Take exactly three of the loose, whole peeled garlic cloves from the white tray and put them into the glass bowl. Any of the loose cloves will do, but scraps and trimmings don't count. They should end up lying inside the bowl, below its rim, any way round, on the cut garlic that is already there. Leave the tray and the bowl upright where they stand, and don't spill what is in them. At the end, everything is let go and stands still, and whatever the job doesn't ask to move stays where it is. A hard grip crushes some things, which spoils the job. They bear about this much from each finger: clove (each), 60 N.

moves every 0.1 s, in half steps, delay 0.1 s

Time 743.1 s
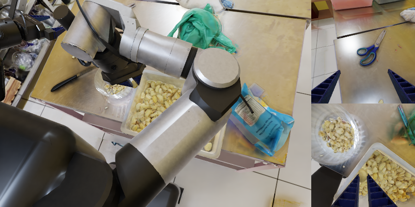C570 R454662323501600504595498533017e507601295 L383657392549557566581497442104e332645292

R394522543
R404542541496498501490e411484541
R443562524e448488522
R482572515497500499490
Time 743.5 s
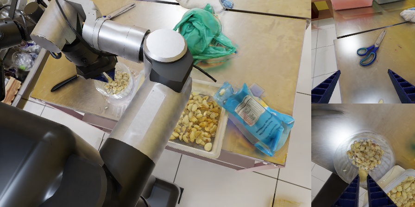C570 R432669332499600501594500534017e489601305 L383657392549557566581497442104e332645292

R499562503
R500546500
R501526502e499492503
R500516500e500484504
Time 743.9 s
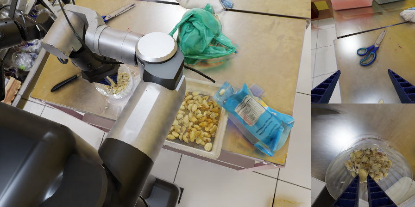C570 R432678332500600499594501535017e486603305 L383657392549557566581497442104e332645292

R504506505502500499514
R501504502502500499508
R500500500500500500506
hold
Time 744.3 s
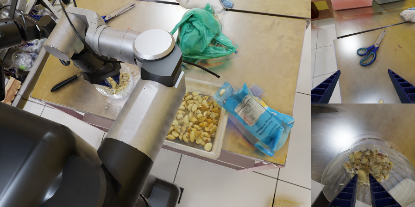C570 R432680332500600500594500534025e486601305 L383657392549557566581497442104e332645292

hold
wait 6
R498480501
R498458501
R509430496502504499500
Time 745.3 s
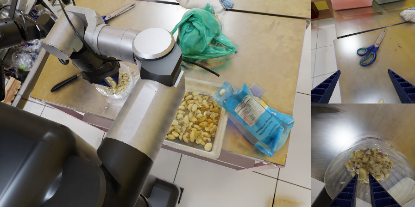C570 R432676332500600499594500535025e488598305 L383657392549557566581497442104e332645292

R518414491
R553432471502508499506e563448485
R586456452500512500506e595454463
R609484439499514498500
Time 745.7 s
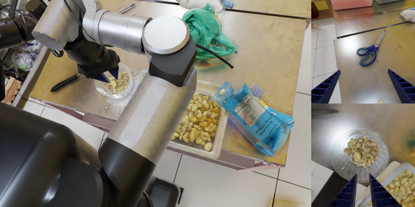C570 R443662326500600500596500528030e498591302 L383657392549557566581497442104e332645292

R606496436500516500500
R605502432500516500500
R605500432500518500500
R605500432500518500500
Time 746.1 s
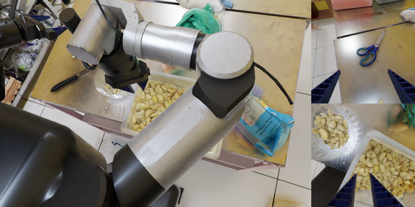C570 R466662314501600500599499515030e519587286 L383657392549557566581497442104e332645292

R605500434500518500500
R605506434498518501500
R605512434498518501500
R581528448500516500500
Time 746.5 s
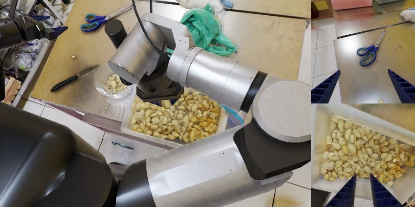C570 R488663301500600500600500502030e532582265 L383657392549557566581497442104e332645292

R556540461500514500500
R526538477498510501500
R508530488498508501500
R500516496
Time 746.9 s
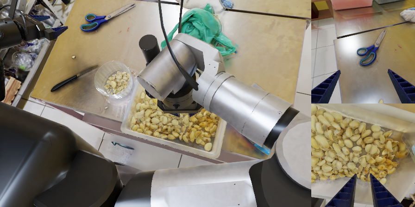C570 R495669297500600501600500495030e536581254 L383657392549557566581497442104e332645292

R500506496
hold
hold
R502526499
R504550499
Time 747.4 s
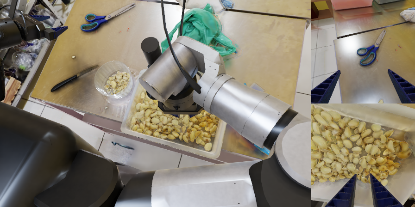C570 R495671297500600501600500494030e536582254 L383657392549557566581497442104e332645292

R500550496
R500538496
R499528498
R501520497
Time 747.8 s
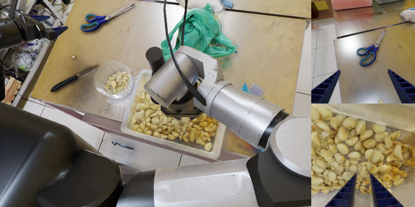C570 R495679297500600501600500494030e536586255 L383657392549557566581497442104e332645292

R499512498
R499508498
R499504498499500498469
R501504497499500498469
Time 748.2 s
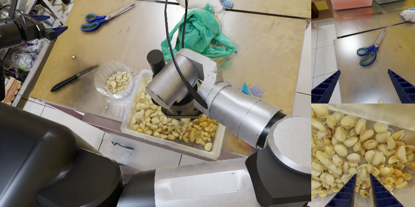C570 R496681297501600500600499494024e535588255 L383657392549557566581497442104e332645292

R495504498499500503483
R498502494498500501486
R498502494498500501486
R499502496498500501486
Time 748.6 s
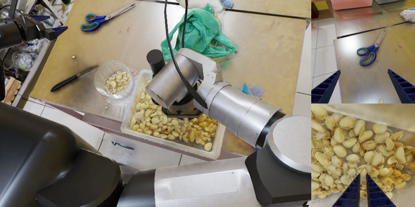C570 R496682297501600501600499494014e535587256 L383657392549557566581497442103e332645292

R499484496
R499466496
R501436502
R499416503
R502444506
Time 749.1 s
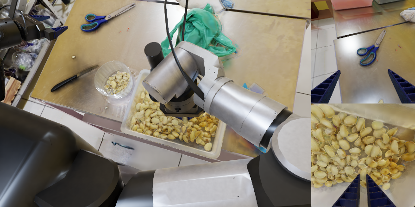C570 R495673295500600499600500493014e536584255 L383657392549557566581497442103e332645292

R502482506
hold
hold
R485480510500492500490
R469462520500486500490
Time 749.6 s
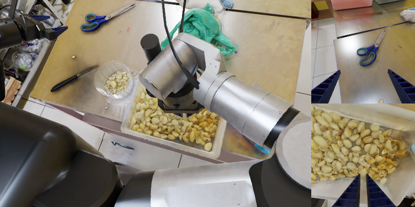C570 R494667296500600499600500495014e535581258 L383657392549557566581497442103e332645292

R438464545502482499490
R414474561502480499490
R401486566503476501490
R405494566502474499490
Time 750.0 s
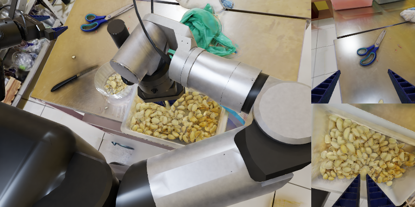C570 R478662307500600500599500511014e528585274 L383657392549557566581497442103e332645292

R405500566499472498490
R405500566500472500490
R405498566500474500490
R407498566502474499490
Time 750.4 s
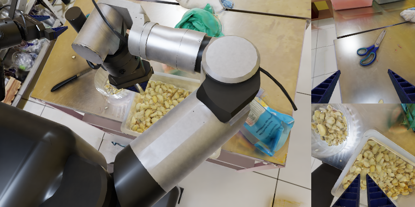C570 R460662319500600500596500529014e514588292 L383657392549557566581497442103e332645292

R406500568502474499490
R407500566499476498490
R413520563499478498490e398494546
R420540559502480499490e400504534
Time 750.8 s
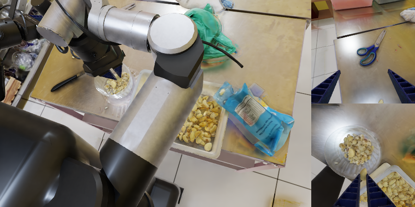C570 R440663332500600500588500547014e494590304 L383657392549557566581497442103e332645292

R454558537501484497490
R483568517499486498490
R498558505498494501490
R500542500
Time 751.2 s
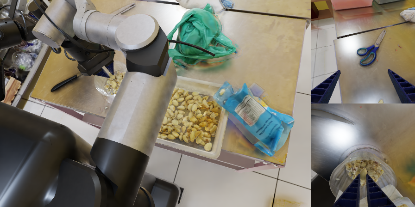C570 R431675338500600500582500558014e482593308 L383657392549557566581497442103e332645292

R501524502
R500516500
R501506502502500499514
R500504500502500499509
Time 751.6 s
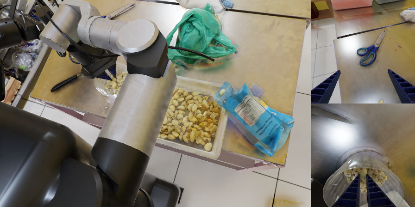C570 R431679338500600500582500557015e481596308 L383657392549557566581497442103e332645292

R500502500500500500506
hold
hold
hold
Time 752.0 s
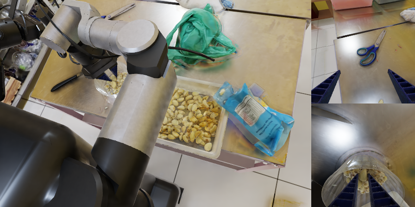C570 R431679338500600500582500557022e482595308 L383657392549557566581497442103e332645292

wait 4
R500478500
R500456500
R512428498
R524414489
R562434472502502499509
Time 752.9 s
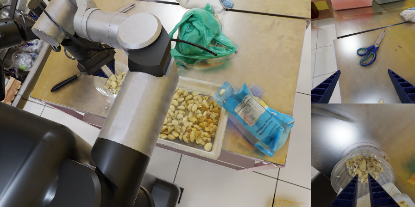C570 R433666337500600499582500557022e488590306 L383657392549557566581497442103e332645292

R596462455502502499509
R617486442499502498506
R616496438
R616500438500502500500
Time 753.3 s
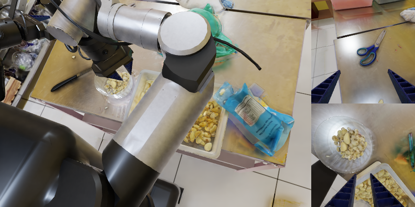C570 R452661329500600500583500555031e504586299 L383657392549557566581497442103e332645292

R612500440
R612506440500502500500
R612510440
R587526454500504500500
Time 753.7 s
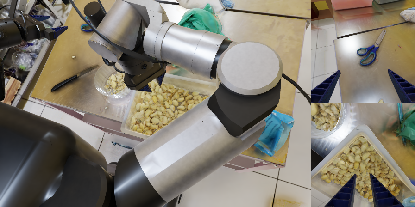C570 R479662315500600500584500554031e524584281 L383657392549557566581497442103e332645292

R562540467
R531538480
R511530489
R501516497
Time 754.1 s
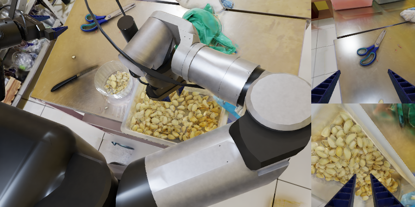C570 R487668311500600501585500553031e530584271 L383657392549557566581497442103e332645292

R501506497
hold
hold
R502526499
R502552499499496498500
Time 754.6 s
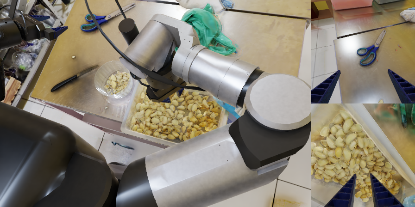C570 R487670311500600501585499553031e530585271 L383657392549557566581497442103e332645292

R500554494497494499500
R499540496498492501500
R499528498
R499520498
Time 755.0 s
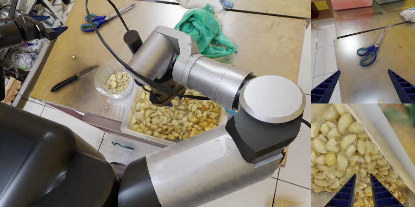C570 R487680311500600500582500557031e529590272 L383657392549557566581497442103e332645292

R501512497
R502508499
R500504500500500500468
R500502500500500500468
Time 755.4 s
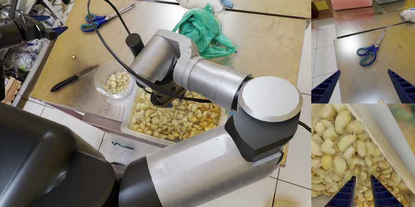C570 R487682311500600500582500557024e529591272 L383657392549557566581497442103e332645292

R499500498500500500482
R499500498500500500484
R500500500500500500484
R500500500500500500484
R500482500
R500464500
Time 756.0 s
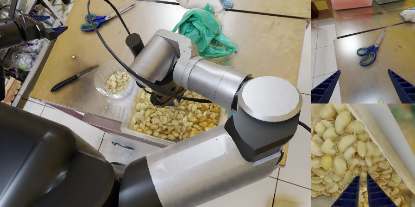C570 R487681311500600500582500557016e529590272 L383657392549557566581497442103e332645292

R501434502
R501416502
R500444506e503484497
R500482504e500504500
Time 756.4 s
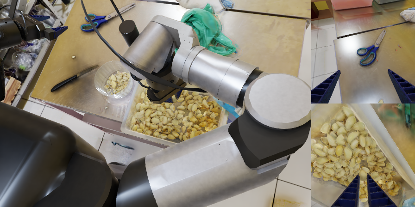C570 R487669311500600500583500557016e530585271 L383657392549557566581497442103e332645292

hold
hold
hold
R482480509500496500490
R465462515500492500490
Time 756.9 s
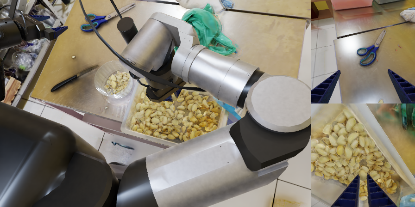C570 R487668311500600500582500557016e529586272 L383657392549557566581497442103e332645292

R429464532502490499490
R402474542500490500490
R387486546500486500490
R391496546500488500490
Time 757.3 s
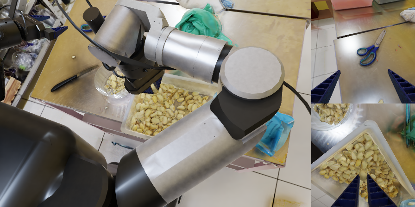C570 R470662317500600500577500563016e520586285 L383657392549557566581497442103e332645292

R391500544500486500490
R393500545499486498490
R401524544501488497490
R413550540502488499490e410514543
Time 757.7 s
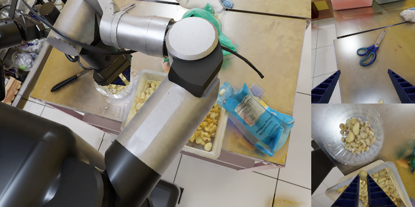C570 R447663326500600500570500571016e502589301 L383657392549557566581497442103e332645292

R448568522500490500490e444524521
R485572510499492498490
R500560500
R502544499498498501490
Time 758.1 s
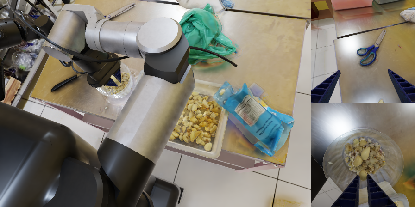C570 R438677330501600500565500576016e491594305 L383657392549557566581497442103e332645292

R501526502
R502516499
R500506500500500500514
R501504502500500500508
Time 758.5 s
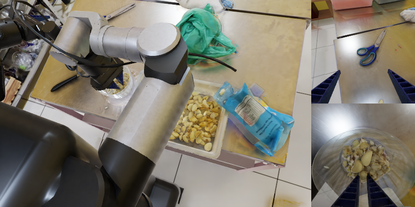C570 R438680330500600500564500577017e491596305 L383657392549557566581497442103e332645292

R501502502500500500506
hold
hold
hold
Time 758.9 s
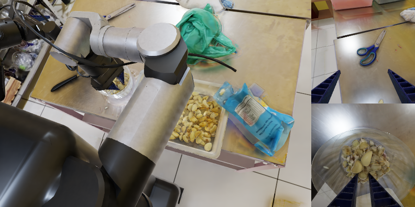C570 R438680330500600500564500577024e491596305 L383657392549557566581497442103e332645292

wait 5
R500478500
R500456500
R499424503
R498408501
R503412486502498499535
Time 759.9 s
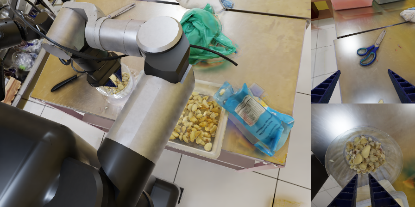C570 R438670330500600499565501576024e492591305 L383657392549557566581497442103e332645292

R509424469502498499535
R511450466502498499522
R508472471
R505488481e510474494
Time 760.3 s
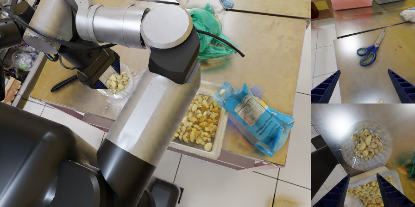C570 R440657325500600500564500577058e495584304 L383657392549557566581497442103e332645292

R502494495e504476499
hold
hold
hold
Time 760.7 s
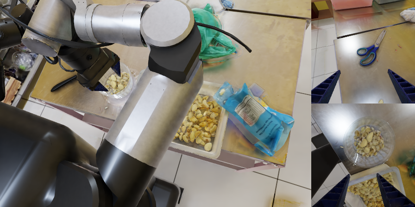C570 R440656323501600500564500577058e496581304 L383657392549557566581497442103e332645292

hold
hold
hold
hold
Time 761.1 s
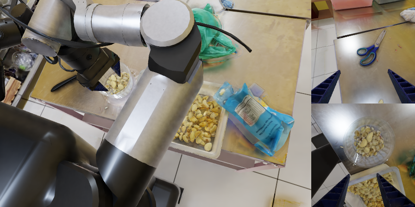C570 R440656323501600500564500577058e496581304 L383657392549557566581497442103e332645292

hold
hold
hold
hold
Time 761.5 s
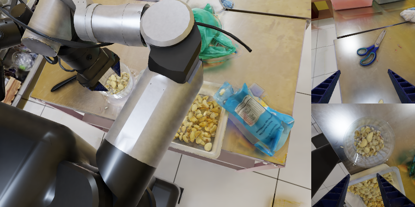C570 R440656323501600500564500577058e496581304 L383657392549557566581497442103e332645292

hold
hold
hold
hold
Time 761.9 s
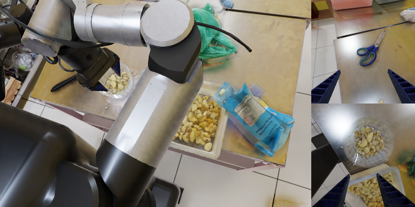C570 R440656323501600500564500577058e496581304 L383657392549557566581497442103e332645292

done
